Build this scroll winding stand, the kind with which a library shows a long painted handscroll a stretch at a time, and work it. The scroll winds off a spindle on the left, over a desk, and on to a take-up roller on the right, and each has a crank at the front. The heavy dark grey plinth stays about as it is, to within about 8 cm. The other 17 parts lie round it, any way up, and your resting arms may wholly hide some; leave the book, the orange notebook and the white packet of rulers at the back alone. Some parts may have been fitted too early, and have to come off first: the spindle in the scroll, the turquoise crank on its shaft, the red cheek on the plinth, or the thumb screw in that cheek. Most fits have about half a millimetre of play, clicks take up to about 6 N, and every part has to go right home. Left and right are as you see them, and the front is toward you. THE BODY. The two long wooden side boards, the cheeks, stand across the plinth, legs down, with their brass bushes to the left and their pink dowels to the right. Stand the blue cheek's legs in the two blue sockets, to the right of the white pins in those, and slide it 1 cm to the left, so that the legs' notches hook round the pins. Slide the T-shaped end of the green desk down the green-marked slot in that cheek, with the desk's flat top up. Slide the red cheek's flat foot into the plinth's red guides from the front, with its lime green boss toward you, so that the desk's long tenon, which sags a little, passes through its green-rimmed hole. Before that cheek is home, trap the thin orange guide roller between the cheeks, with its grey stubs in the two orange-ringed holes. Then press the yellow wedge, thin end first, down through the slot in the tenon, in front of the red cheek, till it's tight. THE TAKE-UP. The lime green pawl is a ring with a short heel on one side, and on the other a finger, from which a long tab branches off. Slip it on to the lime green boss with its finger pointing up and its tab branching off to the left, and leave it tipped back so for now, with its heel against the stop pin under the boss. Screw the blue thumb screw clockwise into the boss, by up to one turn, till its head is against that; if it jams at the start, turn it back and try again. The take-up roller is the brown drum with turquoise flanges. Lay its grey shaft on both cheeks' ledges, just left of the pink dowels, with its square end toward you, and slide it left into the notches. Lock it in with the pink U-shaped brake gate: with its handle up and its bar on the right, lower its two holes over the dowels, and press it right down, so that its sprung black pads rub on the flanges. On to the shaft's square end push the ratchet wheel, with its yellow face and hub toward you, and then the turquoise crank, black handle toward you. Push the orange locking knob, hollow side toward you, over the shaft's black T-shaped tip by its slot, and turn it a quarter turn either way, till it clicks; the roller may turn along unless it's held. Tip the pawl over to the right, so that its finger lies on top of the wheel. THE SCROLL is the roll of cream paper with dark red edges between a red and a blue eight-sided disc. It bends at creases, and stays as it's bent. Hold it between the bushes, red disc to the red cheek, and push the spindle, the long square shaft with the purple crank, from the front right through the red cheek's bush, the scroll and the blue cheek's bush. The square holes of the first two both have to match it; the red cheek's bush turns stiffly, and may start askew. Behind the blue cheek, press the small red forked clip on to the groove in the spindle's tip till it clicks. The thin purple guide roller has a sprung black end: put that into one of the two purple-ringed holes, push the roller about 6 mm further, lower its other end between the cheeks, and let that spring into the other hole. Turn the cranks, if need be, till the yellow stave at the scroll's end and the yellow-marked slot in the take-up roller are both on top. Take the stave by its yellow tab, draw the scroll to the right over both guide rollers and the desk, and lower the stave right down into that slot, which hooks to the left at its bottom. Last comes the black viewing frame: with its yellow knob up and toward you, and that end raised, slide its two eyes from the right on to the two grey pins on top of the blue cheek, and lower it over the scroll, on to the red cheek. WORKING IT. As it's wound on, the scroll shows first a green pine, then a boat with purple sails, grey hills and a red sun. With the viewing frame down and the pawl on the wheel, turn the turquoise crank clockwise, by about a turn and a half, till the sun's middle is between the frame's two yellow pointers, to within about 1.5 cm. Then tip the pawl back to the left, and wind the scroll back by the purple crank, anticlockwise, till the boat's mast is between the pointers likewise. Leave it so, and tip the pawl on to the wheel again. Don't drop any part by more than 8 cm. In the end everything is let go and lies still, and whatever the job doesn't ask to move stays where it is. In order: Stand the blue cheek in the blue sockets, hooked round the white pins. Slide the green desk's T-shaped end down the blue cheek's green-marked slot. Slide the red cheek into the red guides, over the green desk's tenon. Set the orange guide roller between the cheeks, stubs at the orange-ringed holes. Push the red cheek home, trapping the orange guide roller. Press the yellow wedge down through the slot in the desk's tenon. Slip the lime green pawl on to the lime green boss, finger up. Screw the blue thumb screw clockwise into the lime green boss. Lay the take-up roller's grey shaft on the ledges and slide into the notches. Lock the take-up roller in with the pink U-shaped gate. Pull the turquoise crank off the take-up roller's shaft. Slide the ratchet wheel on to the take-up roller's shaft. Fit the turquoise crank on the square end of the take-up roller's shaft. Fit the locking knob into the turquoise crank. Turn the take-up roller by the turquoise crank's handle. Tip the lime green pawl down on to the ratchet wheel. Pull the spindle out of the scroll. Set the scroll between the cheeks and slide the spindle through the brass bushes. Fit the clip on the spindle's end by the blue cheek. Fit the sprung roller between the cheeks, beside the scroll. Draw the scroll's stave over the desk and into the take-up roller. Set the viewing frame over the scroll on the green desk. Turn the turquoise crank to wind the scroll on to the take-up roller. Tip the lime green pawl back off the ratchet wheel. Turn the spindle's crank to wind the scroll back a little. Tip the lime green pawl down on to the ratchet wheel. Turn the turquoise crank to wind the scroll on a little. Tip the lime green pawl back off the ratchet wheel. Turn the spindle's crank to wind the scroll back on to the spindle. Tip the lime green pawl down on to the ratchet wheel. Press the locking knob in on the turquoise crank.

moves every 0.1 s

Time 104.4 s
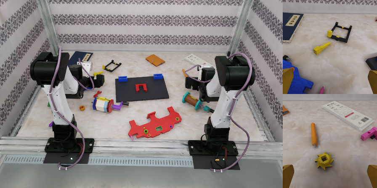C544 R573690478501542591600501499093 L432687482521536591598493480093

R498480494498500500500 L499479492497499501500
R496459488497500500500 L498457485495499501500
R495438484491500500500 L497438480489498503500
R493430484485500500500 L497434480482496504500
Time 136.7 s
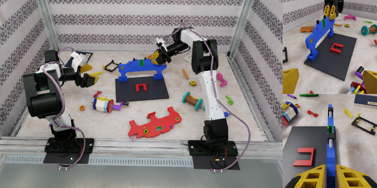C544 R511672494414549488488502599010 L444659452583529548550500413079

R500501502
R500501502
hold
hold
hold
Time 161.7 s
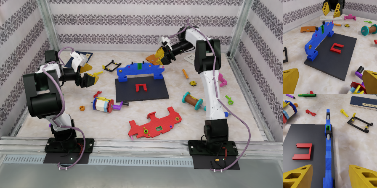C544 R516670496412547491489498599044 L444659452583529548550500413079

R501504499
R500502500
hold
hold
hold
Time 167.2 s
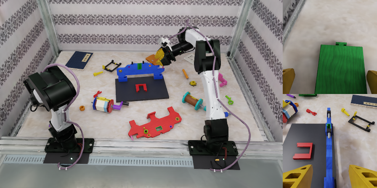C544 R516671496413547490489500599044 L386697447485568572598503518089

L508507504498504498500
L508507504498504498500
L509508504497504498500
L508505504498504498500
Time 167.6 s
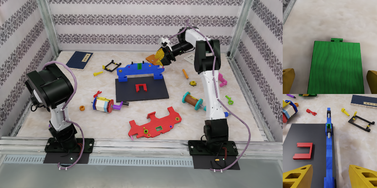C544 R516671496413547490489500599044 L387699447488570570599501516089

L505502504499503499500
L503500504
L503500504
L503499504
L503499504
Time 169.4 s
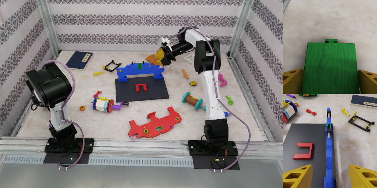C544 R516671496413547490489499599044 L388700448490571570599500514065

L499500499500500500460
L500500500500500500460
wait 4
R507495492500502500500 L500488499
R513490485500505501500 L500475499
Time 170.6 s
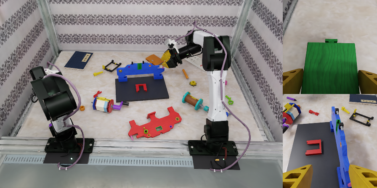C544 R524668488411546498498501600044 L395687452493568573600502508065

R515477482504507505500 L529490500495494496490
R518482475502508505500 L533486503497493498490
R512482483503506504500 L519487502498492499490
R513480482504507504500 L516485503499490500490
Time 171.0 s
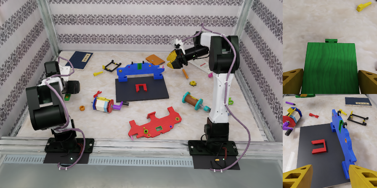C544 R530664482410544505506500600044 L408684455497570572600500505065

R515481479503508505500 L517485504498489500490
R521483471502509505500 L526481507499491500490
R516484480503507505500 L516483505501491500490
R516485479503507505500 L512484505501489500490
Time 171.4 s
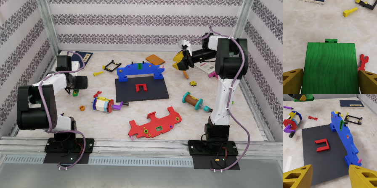C544 R537660475410541515516500599044 L418680457498570571600499504065

R517489476503508505500 L516485505500489501490
R521491468501509505500 L526481509500491501490
R516489477502507504500 L516486507500491501490
R515490478504507504500 L512489506500489501490
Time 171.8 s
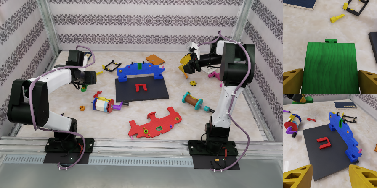C544 R544658468410538524525500597045 L428675460498570571600499504065

R517495475503507505500 L515490506499490502490
R521499467501509506500 L526486509500491502490
R516496477502507504500 L516487508501492501490
R514497475503506504500 L513487508502490501490
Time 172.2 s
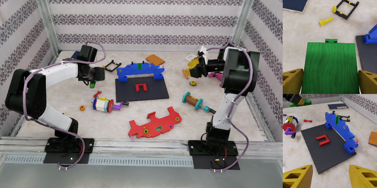C544 R551658461412534534536500593045 L438671463498571570600498504065

R515500472503506504500 L515488508501490502490
R520504465502508505500 L526487511500491502490
R513502471501505504500 L517489509501492502490
R502500480501500503500 L514490508501491502490
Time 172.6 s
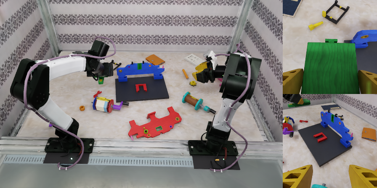C544 R559658455415531543545499589045 L449668467498571570600498505065

R494500487501497503500 L516491508501491503490
R493500489500497502500 L526489511501492503490
R494500491499498502500 L518491508502493503490
R494501492 L516491508502492503490
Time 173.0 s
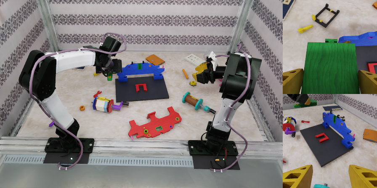C544 R558658454414530542544499590045 L459666470498572570600497506065

R495501493 L517492508501492503490
R496500495 L527491512501493503490
R497499497 L517493508501493503490
R498499498 L515495507501493504490
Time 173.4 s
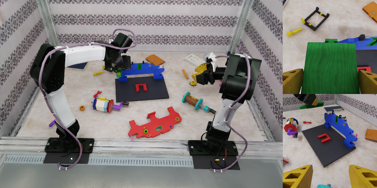C544 R557658452414529541543500590045 L470663473498572570600497506065

L517495508501492505490
L527494511502493505490
L517496508502494504490
L515497507501493504490
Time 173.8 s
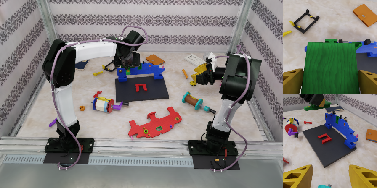C544 R557658452414529541543500590045 L480662476498572570600496506065

L516496508501493505490
L526494513502493505490
L518498507501494505490
L511503505501494506490
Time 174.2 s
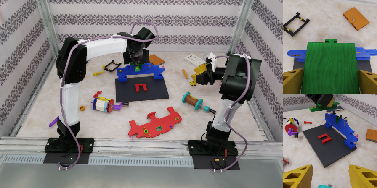C544 R557658452414529541543500590045 L491660480499572570600495507065

L506506505501494506490
L508506506501494506490
L509507505501494506490
L502505503502494506490
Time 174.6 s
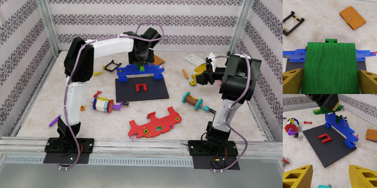C544 R557658452414529541543500590045 L497661482498572569600496508065

L495507502502494505490
L490509501502495505490
L489511501502495505490
L489514501502495506490
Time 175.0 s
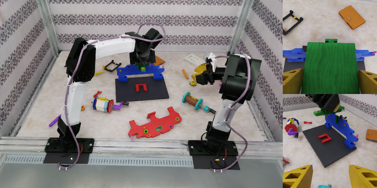C544 R557658452414529541543500590045 L498662482497573569600496508065

L490517501502495505490
L491516503503495505490
L492515503503495504490
L492511503504495504490
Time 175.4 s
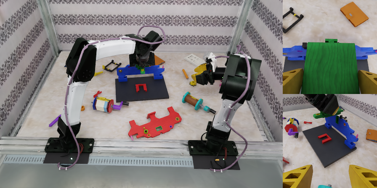C544 R557658452414529541543500590045 L497665481496573568600497508065

L492509503504495504490
L492508503503495504490
L492506503503495504490
L492506503503495504490
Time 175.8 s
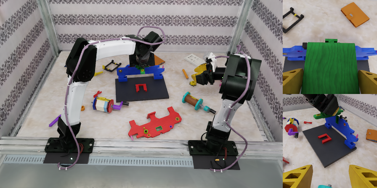C544 R557658452414529541543500590045 L497665482495572569600498509065

L493507502503496504490
L495506502502497503490
L497504501501498502490
hold
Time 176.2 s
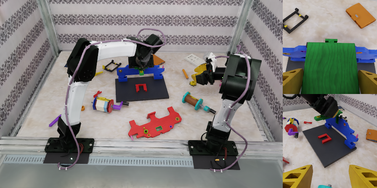C544 R557658452414529541543500590045 L495667482491571570599501512065

hold
L500498500
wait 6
L501502499
L502504499500501499490
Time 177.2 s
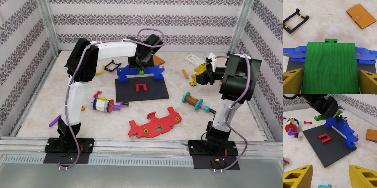C544 R557658452414529541543500590045 L495667482490571570599501513065

L502507498
L502508498
L501505498
L502502499
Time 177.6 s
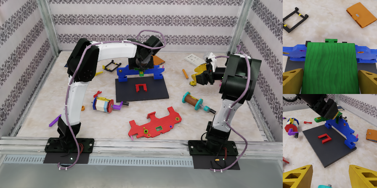C544 R557658452414529541543500590045 L495669482491571570599500513065

L501501499
L501502498
L501502498
L501501498
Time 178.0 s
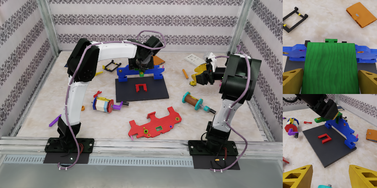C544 R557658452414529541543500590045 L496669482491571570599500513065

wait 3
L500500499
L500499499
hold
L500498499
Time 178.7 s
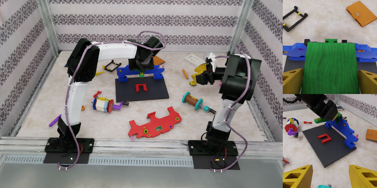C544 R557658452414529541543500590045 L496670482491571570599500512065

L500498499
L500498499
L500497500
L500497500
L500497500
L500497500
L499497500
L499497500
L499497500
L500497500
L500497500
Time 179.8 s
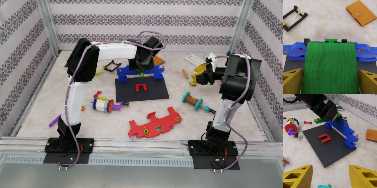C544 R557658452414529541543500590045 L496670481491571570599500512065

L500498500
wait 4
L500501500
L500503500
L500503500
L500504500
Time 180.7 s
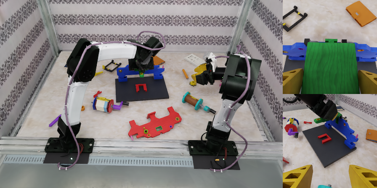C544 R557658452414529541543500590045 L496670481491571570599500512065

L500507500
L500509499
L500511498501500501490
L500508498
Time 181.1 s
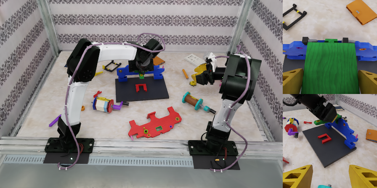C544 R557658452414529541543500590045 L496672481492571570599500512065

L500506498498501503490
L499505498496501504490
L499503498494501503490
L499503498493500501490
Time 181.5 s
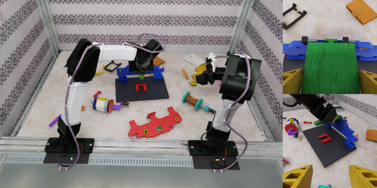C544 R557658452414529541543500590045 L496672481492571570599500512065

L498505498495500500490
L498508498497500499490
L499509498497500501490
L499509498497500502490
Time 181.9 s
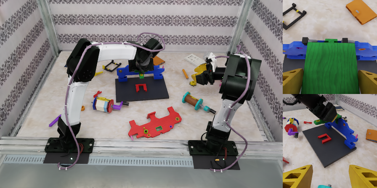C544 R557658452414529541543500590045 L496672481492572569599500512065

L499509498497500502490
L499509498497500502490
L499508498497500502490
L499508498497500502490
L499508498497501502490
L499508498497501502490
L499507498497501502490
L499507498498501502490
L500506499
L500506499
L499506499
L499505499
L499504499
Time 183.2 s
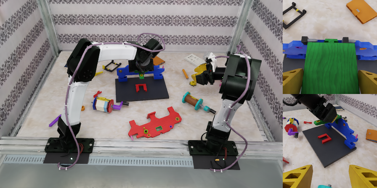C544 R557658452414529541543500590045 L496672481492572569599500512065

L499503499
L499503499
L499503499
L499502499
L499502499
L499502499
L499502499
L499502499
L499502499
L499502499
L499502499
L500502499
L499505498499500501490
L499508497498500500490
L499514496499500501490
L498518495
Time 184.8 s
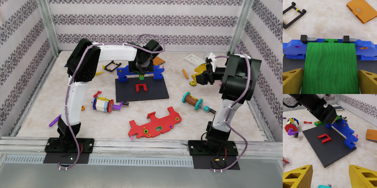C544 R557658452414529541543500590045 L496674481492571570599500512065

L498519494499501502490
L498518494500501502490
L498516494500501502490
L498514494501501502490
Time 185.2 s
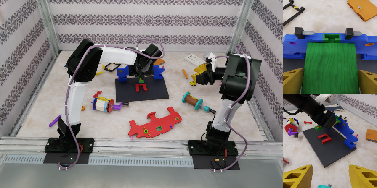C544 R557658452414529541543500590045 L495678481492569572599500511066

L498512494498500502490
L498512494495500502490
L498511494492500502490
L498510494490500502490
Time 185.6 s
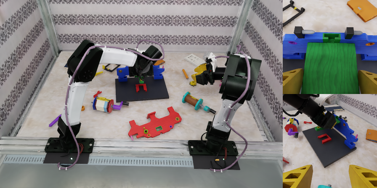C544 R557658452414529541543500590045 L495679481492569572599500512065

L498511494492501502490
L499512493495501502490
L500512493495501501490
L498512494495501501490
L498512494495501501490
L498512494495501501490
L498512494495501501490
L498512494495501501490
L498512494495501501490
L498512494495501501490
L498512494495501501490
L498512494495501501490
L501497500501500499490
L503481507506499496490
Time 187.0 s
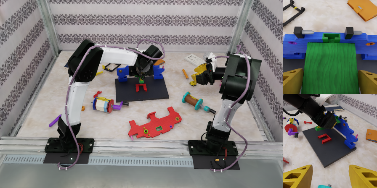C544 R557658452414529541543500590045 L496678481491569572599501512065

L503482507506499496528
L503483506505499497528
L503484505505499497524
L503481507506498496500
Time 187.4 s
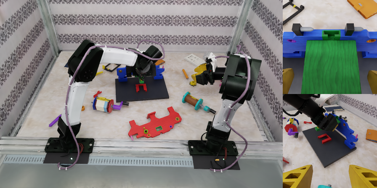C544 R557658452414529541543500590045 L496679481492570571599501510091

L503480507507498496500
L503480507507498496500
L503481508506498496500
L503481507506498496500
L499477498505497498500
L496475491504496499500
L495474485502496499500
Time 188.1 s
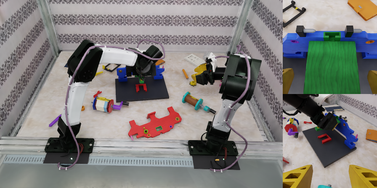C544 R557658452414529541543500590045 L495677480491569572599502511092

L493476483500495500500
L491480484499495500500
L492485489500495500500
L495487492500497499500
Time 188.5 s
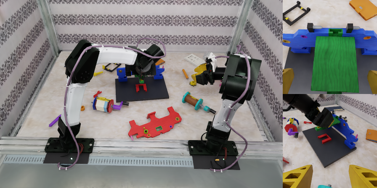C544 R557658452414529541543500590045 L495674476489569571599503513092

L499487494501499499500
L503486494501500498500
L505484494502501497500
L506483494502501497500
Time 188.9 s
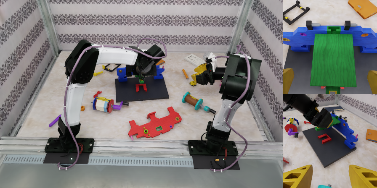C544 R557658452414529541543500590045 L496673474490569572599502512092

L504484495502501497500
L502485497501500497500
L501487498
L501488499
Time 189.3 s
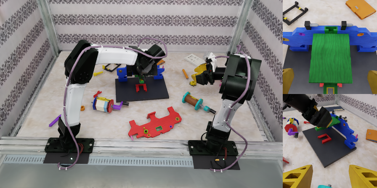C544 R557658452414529541543500590045 L497672474491569572599502511092

L500488499
L500488499
L500490498
L500494498
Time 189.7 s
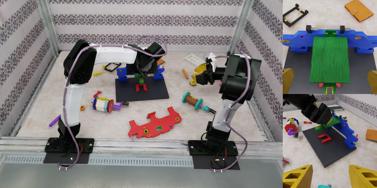C544 R557658452414529541543500590045 L497669474492568573599500512092

L500498498
L500502499
L500502499
hold
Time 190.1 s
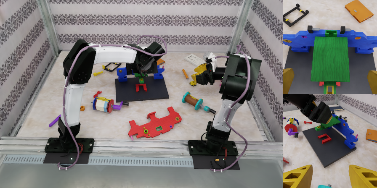C544 R557658452414529541543500590045 L496669473491568573599500512092

hold
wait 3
R494506493501497493537
R488512485502493487537
R483517478503491481520
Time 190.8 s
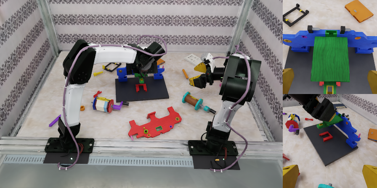C544 R555659450414534538539496592081 L497669473491568573599500512092

R482521473502490478500
R483523472501490477500
R485524473500490476500
R487526473500491476500
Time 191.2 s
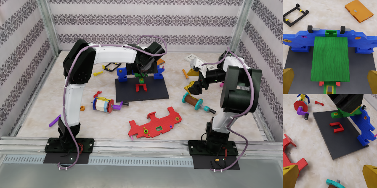C544 R548664442419551530525484595081 L497669473491568573599500512092

R488527473500491476500
R489527474500492475500
R490526477500492475500
R491526479500494475500
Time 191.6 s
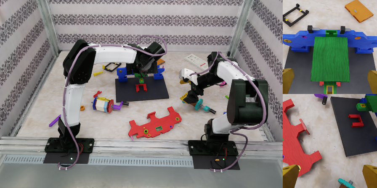C544 R541670432429568520506477597081 L497669473491568573599500512092

R492526480501495475500
R493525482501496475500
R494523485503497475500
R495523488504498475500
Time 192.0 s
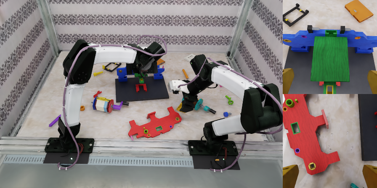C544 R535677423445582512486477596081 L497669473492568572599499512092

R495523489505499475500
R495521490506499475500
R494520492507499476500
R499515500506503482500
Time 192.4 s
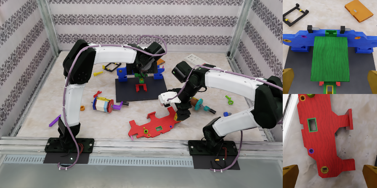C544 R531683414463593509468479592081 L497669473492568572599499512092

R499513503506504484500
R498510503507504485500
R494510499506501485500
R495505504506502490500
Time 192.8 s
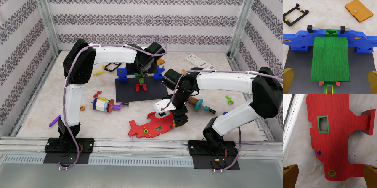C544 R530688410478597509462483591081 L497669473492568572599499512092

R496500507506504493500
R495498508506503494500
R493499505506501493500
R493500504505501493500
